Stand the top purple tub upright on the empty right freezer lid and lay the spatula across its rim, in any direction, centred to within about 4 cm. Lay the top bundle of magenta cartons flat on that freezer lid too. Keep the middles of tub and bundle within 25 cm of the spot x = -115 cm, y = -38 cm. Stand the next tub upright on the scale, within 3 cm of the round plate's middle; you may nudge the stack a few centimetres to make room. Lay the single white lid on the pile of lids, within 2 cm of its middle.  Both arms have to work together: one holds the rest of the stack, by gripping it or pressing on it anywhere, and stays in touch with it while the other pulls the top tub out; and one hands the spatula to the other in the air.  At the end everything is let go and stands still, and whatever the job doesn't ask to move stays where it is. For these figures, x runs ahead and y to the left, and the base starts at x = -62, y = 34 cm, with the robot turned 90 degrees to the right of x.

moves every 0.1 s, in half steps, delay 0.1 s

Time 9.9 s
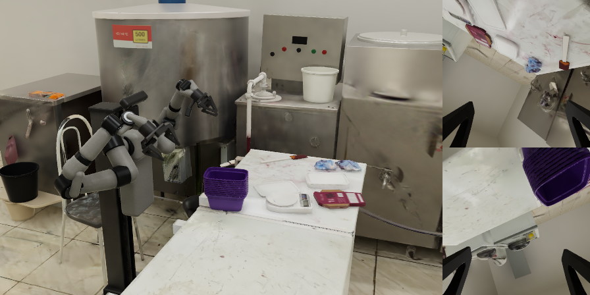C520 R449642632572564475558463572089e354670621 L491637748573561470499544590089e425671815

R499458498e497454503 L500456500e496454500
R500454500e497450503 L500454500e496450500
R500454500e498450501 L500452500e498452501
R500458500e495454504 L501456502e494454500
R500454500e495448504 L500454500e494450500
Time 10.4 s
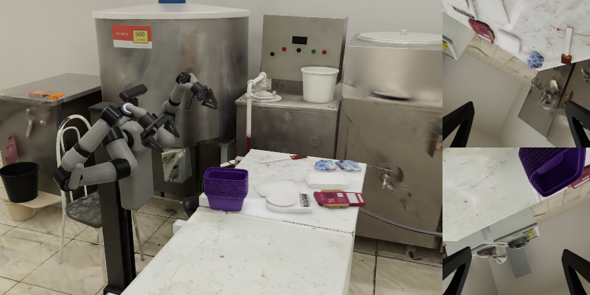C520 R449633632572564475558463572089e354662621 L491629748573561470499544590089e425663815

R500454500e497450503 L500452500e496450500
R501454497e498452501 L500454500e500452500
R501458497e498454501 L500456500e498454501
R500454500e497450503 L500454500e496450500
R499452498e498452501 L500454500e498452501
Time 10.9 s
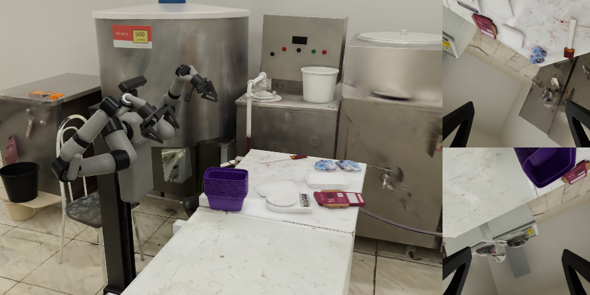C520 R449625632572565475558463572089e354653621 L491620748573561470499544590089e424654815

R500456500e497452503 L500456500e496454500
R502454499e495450504 L500452500e496450500
R502454499e496450501 L500452500e498450501
R500458500e495452504 L500456500e494452500
R500454500e493448505 L500454500e494450500
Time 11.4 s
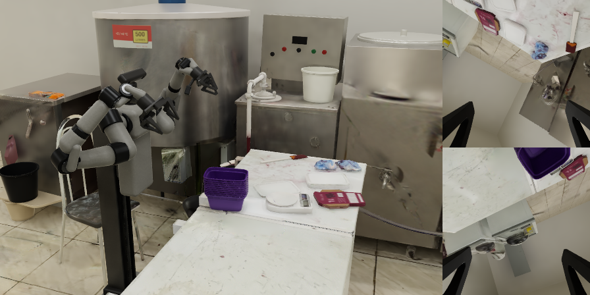C520 R449616632572565475558463572089e354644621 L491611748573561470499544590089e425645815

R500454500e497450503 L500452500e496450500
R499454498e498452501 L500450500e498452501
R499458498e496454501 L502456499e498454501
R499454498e497450503 L500454500e496450500
R502452499e498450501 L500454500e498452501
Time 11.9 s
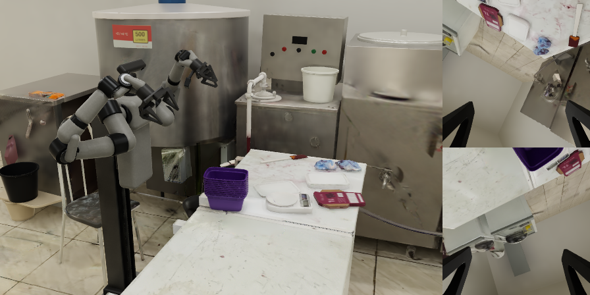C520 R449607632572565475558463572089e354635621 L491602748573561470499544590089e424636815

R501454497e500454500 L501454502e500454500
R502458499e498454501 L501456502e496456500
R500456500e497452503 L500454500e496450500
R500458500e498456501 L500458500e498456501
R499476498e497472503 L500474500e496472500
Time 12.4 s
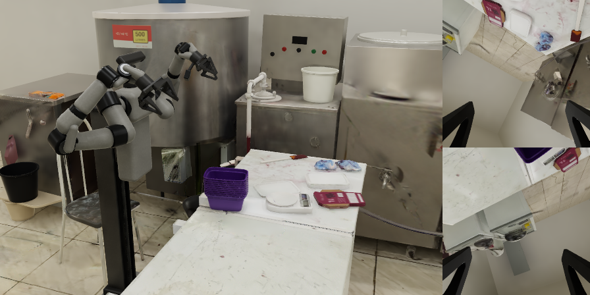C520 R449598632572565475558463572089e354627621 L491594748573561470499545590089e424628815

R499484498e497482503 L500484500e496480500
R500494500e498490501 L500494500e498492501
Re498494501 Le498494501
Re498496501 Le498496501
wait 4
L502498499e502498499
L507498502498498501500e502498499
L512496504494498502500e504498500
L519496506491496505500e506500500
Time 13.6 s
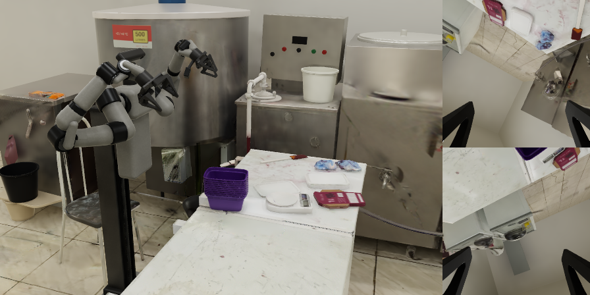C520 R449596632572565475558463572089e354624621 L491591748573561470499545589089e425625815

L527496509488494507500e508500499
L532494512485492506500e511500500
L540494515483490506500e513502500
L542492516481490507500e515500499
L546492515480490509500e516500498
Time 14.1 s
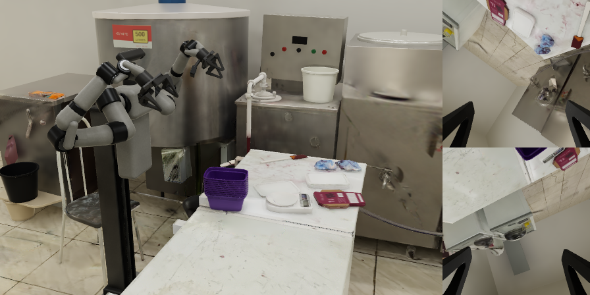C520 R449596632572565475558463572089e354624621 L498592750571563467491554584089e427626815

L551494517478488510500e518500498
L556494520476488509500e518502498
L556494520474486510500e520504497
L561496520473486512500e522502496
L564498517473486512500e526502495
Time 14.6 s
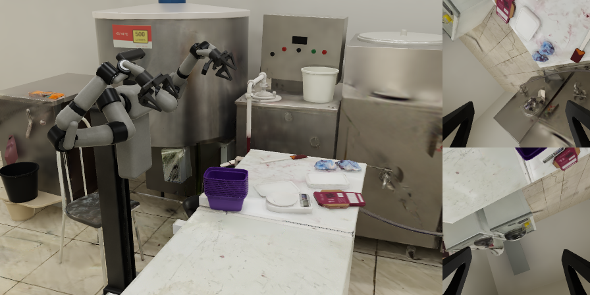C520 R449596632572565475558463572089e354624621 L512593753567563461477568570089e431627815

L566502518473486512500e526502495
L568504516473486512500e526502495
L568504511471484513500e530502493
L569510509471484513500e531502491
L567512503473486512500e531500491
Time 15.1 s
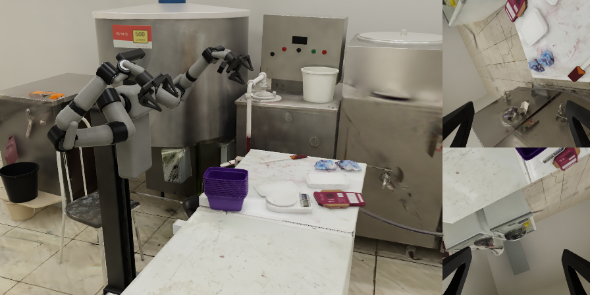C520 R449596632572565475558463572089e354624621 L529597756564561453460578548089e438628813

L567516497475486513500e533498490
L566518493476486515500e536496487
L563520485478486515500e536496487
L560524478480486514500e535494485
L555528471481488513500e534492483
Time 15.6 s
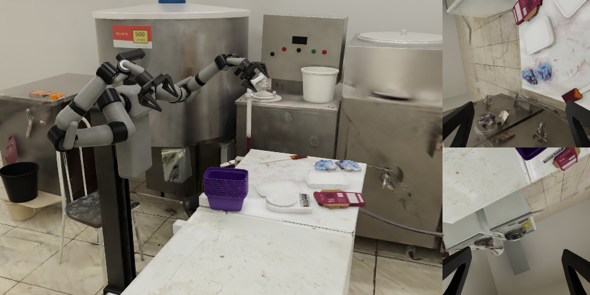C520 R449596632572565475558463572089e354624621 L545606752560560448443578525089e447628810

L551530464482488515500e536492482
L547532459487488516500e537490480
L542532451490490512500e537486478
L533530445491490512500e535484479
L525534442494492513500e534482477
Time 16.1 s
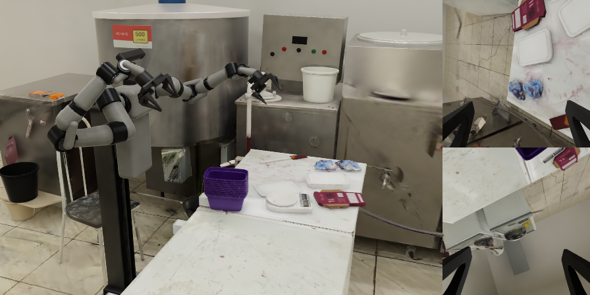C520 R449596632572565475558463572089e354624621 L556618741556562445431571511089e455626806

L520534439498492511500e532480476
L514534439501492508500e532478476
L507532438503494508500e529478474
L501534438507494506500e527476475
L495532440508494505500e525474474
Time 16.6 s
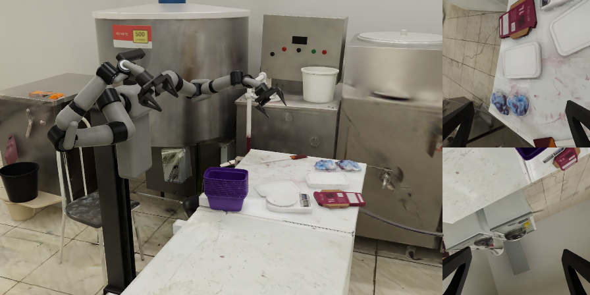C520 R449596632572565475558463572089e354624621 L559631724551568448423563507089e462622800

L490530444510496503500e523472475
L488528451511496502500e521472475
L484530457513496501500e519472476
L481528460515498499500e515472477
L481524465516498496500e513472478
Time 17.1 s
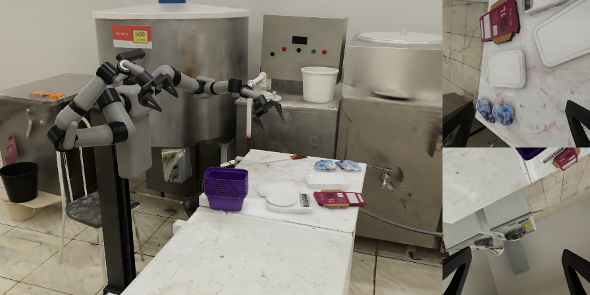C520 R449596632572565475558463572089e354624621 L554642710549576457420559511089e468617794

L481522473515498494500e511472479
L479520478515498494500e510474481
L482520485517498494500e508474482
L483518487516498492500e508474482
L484514491514498493500e505476485
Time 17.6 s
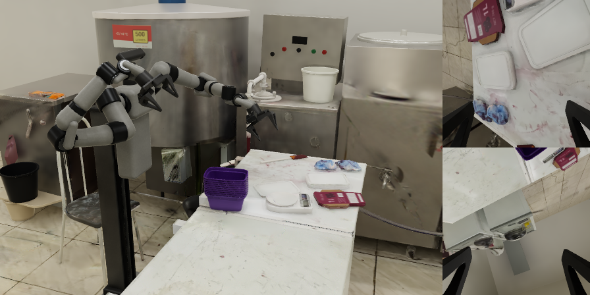C520 R449596632572565475558463572089e354624621 L547650702552579468422559519089e470611789

L486510497514498493500e504478488
L489508500512498491500e502480489
L492508501510498492500e503482490
L492506503511500494500e501486491
L498502505509500495500e502488493
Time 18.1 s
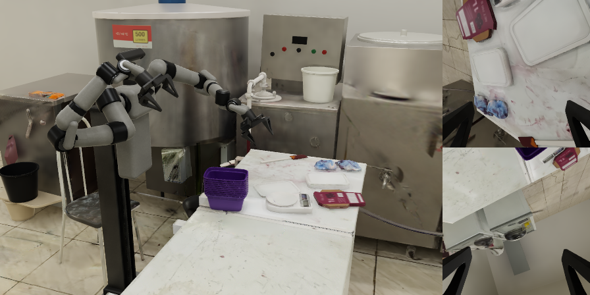C520 R449596632572565475558463572089e354624621 L542654701556579476425561525089e471607786

L498502505505498496500e500490496
L500502506e500492496
L502500506e501494497
L504498505
L502502506
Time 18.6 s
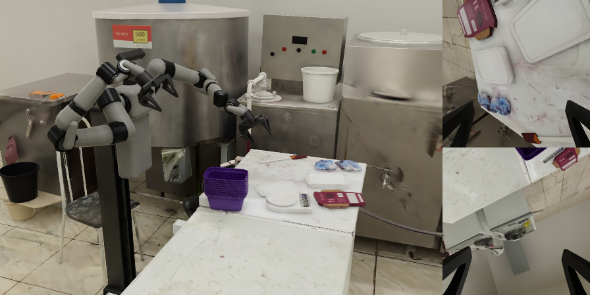C520 R449596632572565475558463572089e354624621 L542654701558578478427562527089e471606785

L502504506
L501502504
hold
hold
hold
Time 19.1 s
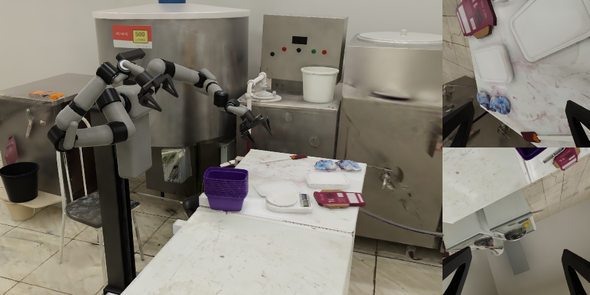C520 R449596632572565475558463572089e354624621 L542655701558579478426562527089e471606785

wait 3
L508532486501500497460
L517566470500500496460
L521604452498502494460
L520626444497502492460
L519628442497502492462
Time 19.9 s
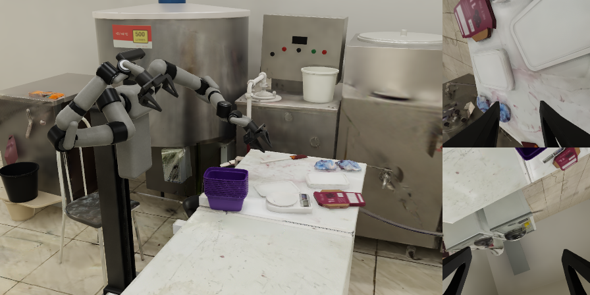C520 R449596632572565475558463572089e354624621 L548668696563575479429566525030e474615778

L516620439496504495478
L513592448496504495500
L511570460496502495500
L508530476
L502506489
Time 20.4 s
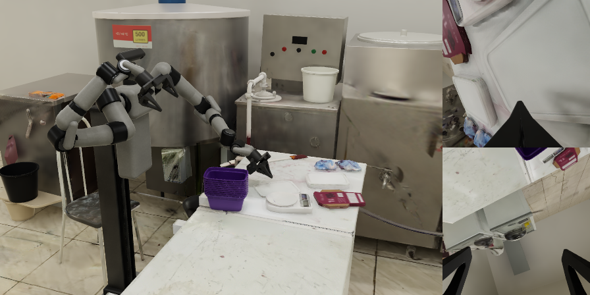C520 R449596632572565475558463572089e354624621 L551693686566572478432569525000e474633765

L503494497
L504492499
L503492497
L501494497
L501496497
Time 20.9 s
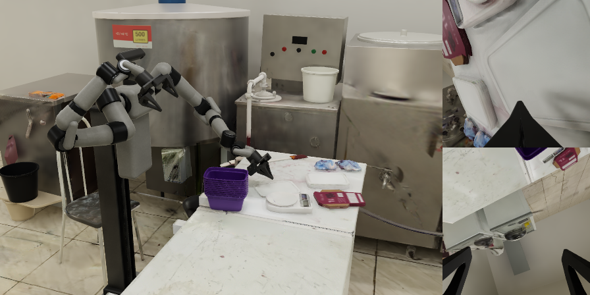C520 R449596632572565475558463572089e354624621 L552693685566572477433570525000e474634764

L502496499
hold
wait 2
L495522498
L490544497
L487556499
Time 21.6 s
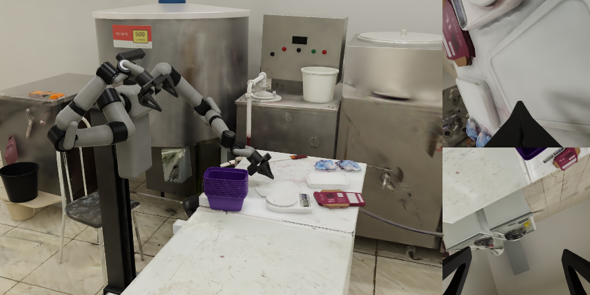C520 R449596632572565475558463572089e354624621 L552694684567570476434571525000e474634764

L485552499
L493534498
L497526497
L500524500
L497528503
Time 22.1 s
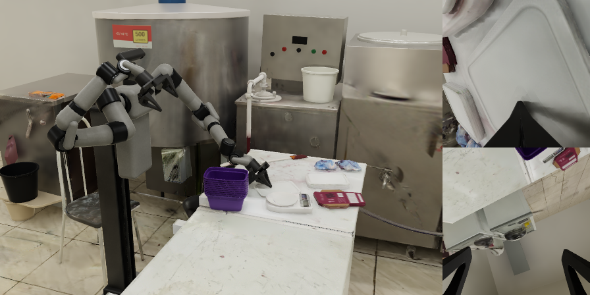C520 R449596632572565475558463572089e354624621 L551703683567570476434571525000e472639761

L493528505
L490524508
L491522510502498506500
L490522508502500506500
L469520515
L448520526
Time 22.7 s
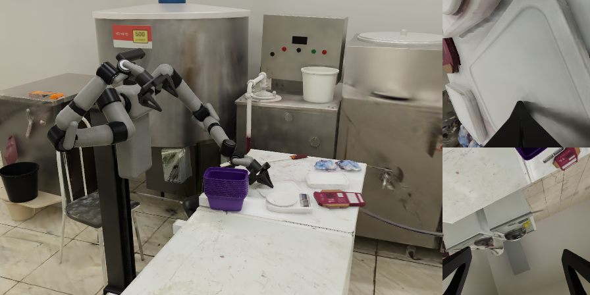C520 R449596632572565475558463572089e354624621 L551703683568569475436573524000e472640761

L433522531
L437520536504498505500
L437520538504498505500
L435520539502498506500
L435520539502498506500
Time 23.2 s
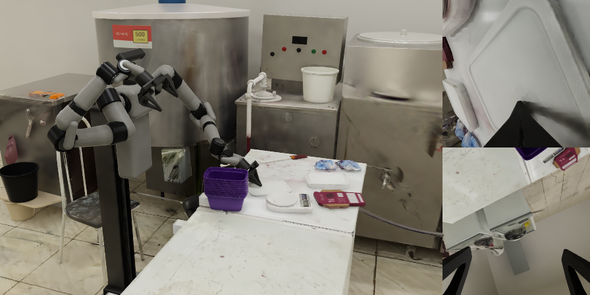C520 R449596632572565475558463572089e354624621 L538703687568568474436573525000e470640770

L435520537504498505500
L435520537504498505500
L432522536505498507500
L433520537505498507500
L433520537503498508500
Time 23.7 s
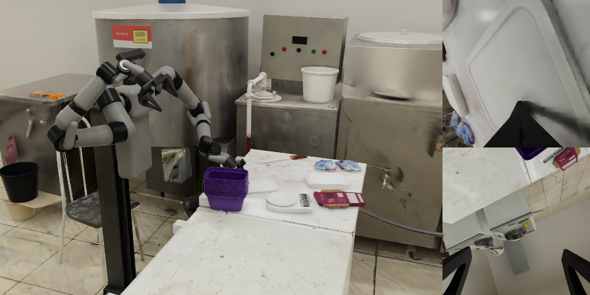C520 R449596632572565475558463572089e354624621 L526703692569568474437573524000e467640777

L435520537502498506500
L433520537504498505500
L432520536505498507500
L432520536505498507500
L435520537505500507500
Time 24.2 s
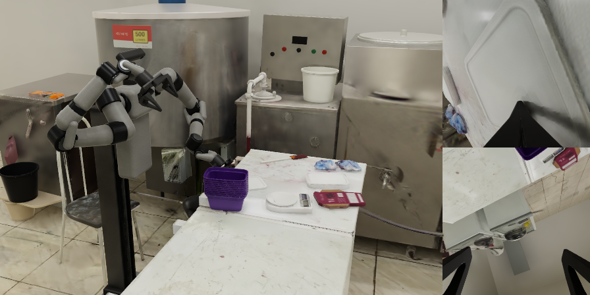C520 R449596632572565475558463572089e354624621 L511703698569568474436573523000e462640784

L435520537505500507500
L455520529505498507500
L475520520505498507500
L484520514505498507500
L484520514505498507500
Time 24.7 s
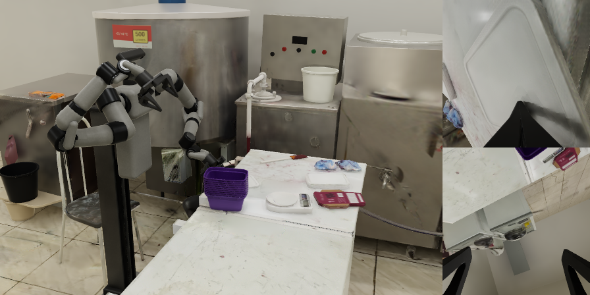C520 R449596632572565475558463572089e354624621 L503703702569568474436573523000e460640787

L484488514505498507500
L486454514505498507500
L495432508
L515416499
L513448500
L504480500
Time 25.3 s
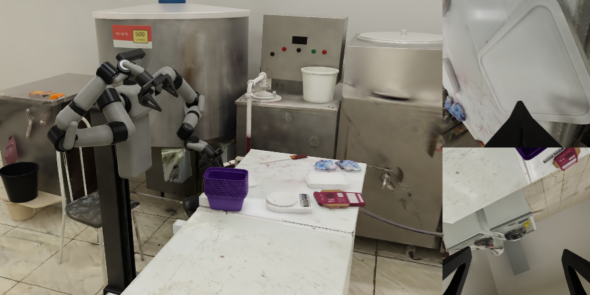C520 R449596632572565475558463572089e354624621 L501692703566571476433571524000e462633789

L501496504
L501494502
L503494503
L503496501
L503496501
L502496499
L502496499
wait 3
L470502511495500487534
L440506522490500474534
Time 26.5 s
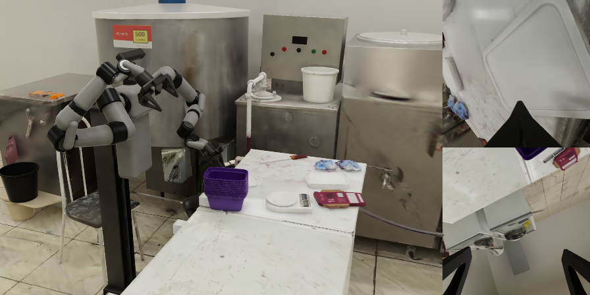C520 R449596632572565475558463572089e354624621 L501691704568569476435572524004e461633790

L409520531488500468526
L406522535487500464506
L428528524486500467500
L451542518489500470500
L484552508490500472500e401572515
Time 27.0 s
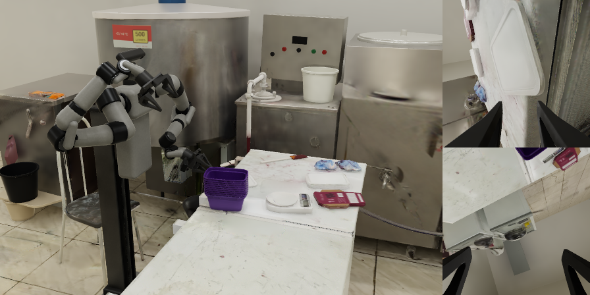C520 R449596632572565475558463572089e354624621 L483695710585543469460590515033e447646795

L492558503492500477500
L500546496496500489500
L508526486496500495500e457532492
L527500481494500496500e474522493
L529500487
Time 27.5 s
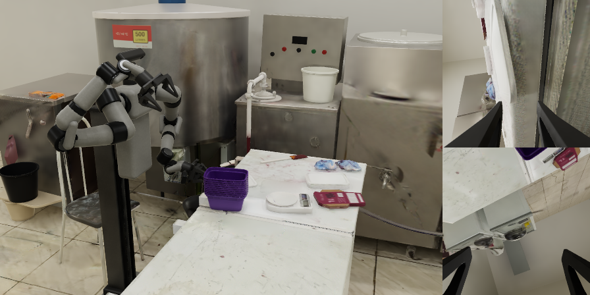C520 R449596632572565475558463572089e354624621 L486704710591528468474596511033e431659796

L522500484
L529498485
L524494491499502498475e485512495
L515494494499502498475e480510499
L494500496498500501487
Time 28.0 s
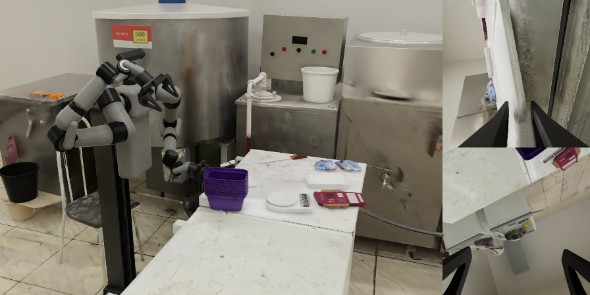C520 R449596632572565475558463572089e354624621 L492704708591527468475596511016e430661794

L488506496
L490506495
L490506497
L493506498
L495506498
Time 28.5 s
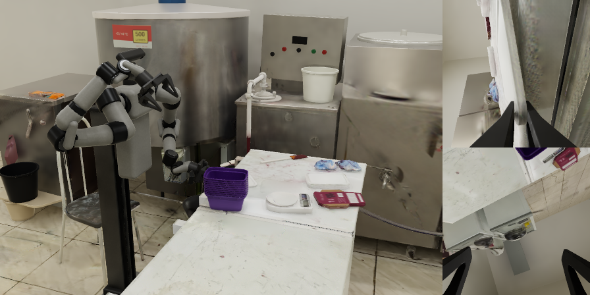C520 R449596632572565475558463572089e354624621 L492703708591526468476596510011e428662794

L496504500
L497504499
L498504501
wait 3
L498476501500500500490
L500448500500500500490
L507428502502500499490
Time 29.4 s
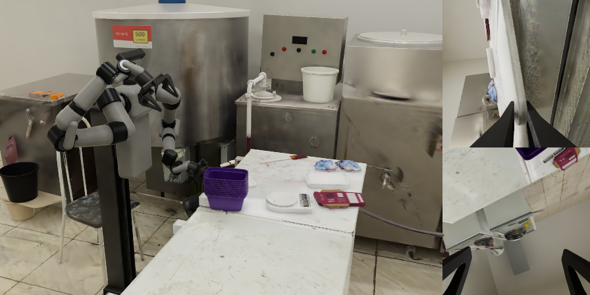C520 R449596632572565475558463572089e354624621 L491702707590528467473596509010e429661795

L523418511502500493491
L556420526500500489492e534456528
L582428538500498489493
L603438547500498489494
L606436544498500490494
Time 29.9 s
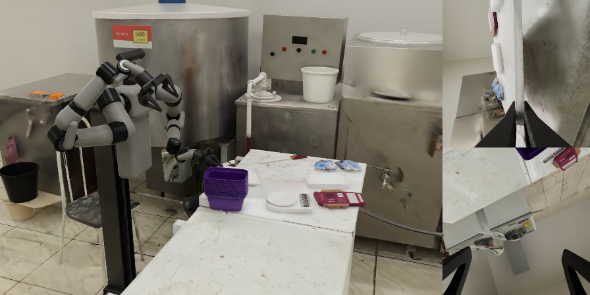C520 R449596632572565475558463572089e354624621 L499690712589532468470595510006e435652801

L611432547500500487494
L608430545499500485494
L605432542498500484494
L602434541499502485494
L588442536500500487494e531454508
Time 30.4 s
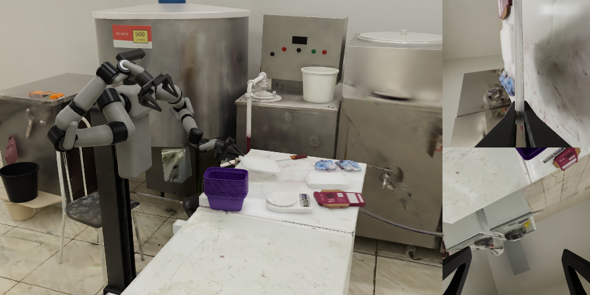C520 R449596632572565475558463572089e354624621 L524682723589530467471595509006e442641807

L572444529499500485494
L542454510498500488494
L524462506500500487494
L513466500500500489495
L510468498500500489495
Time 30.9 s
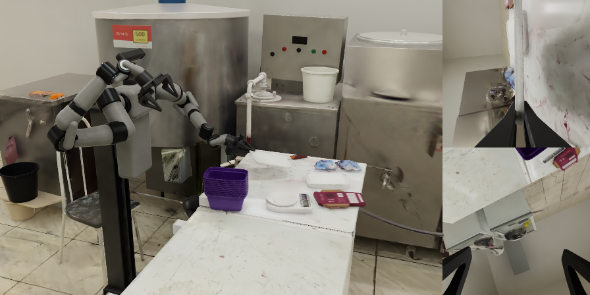C520 R449596632572565475558463572089e354624621 L535678728590529467472596509006e446636808

L510466498500500489495
L512466498500500489495
L508474499499500492495
L504484500500500494495
L502492499
L502494499
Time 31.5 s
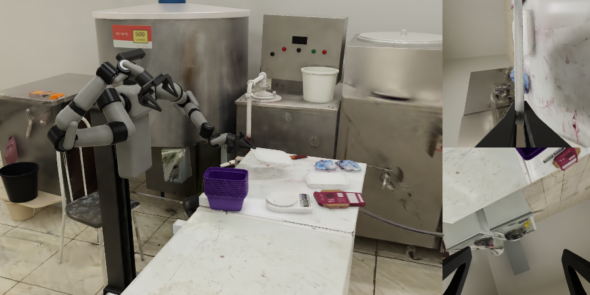C520 R449596632572565475558463572089e354624621 L536675728591526467475597509006e446635808

L500494500
L500496500
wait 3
B504503501
B507507500
B510510500
B512513500
B513514500
